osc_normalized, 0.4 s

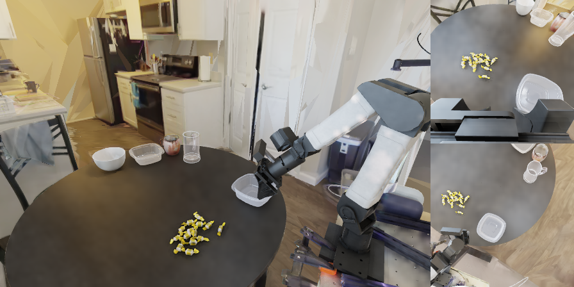R 292 -70 137, 67 17 -72, 31 -95 6, 52. Camera 52 578 625, 51 -76 -41, -83 -56 0

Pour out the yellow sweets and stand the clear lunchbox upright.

[-0.001, -0.001, 0.001, -0.004, -0.005, -0.006, -0.40]
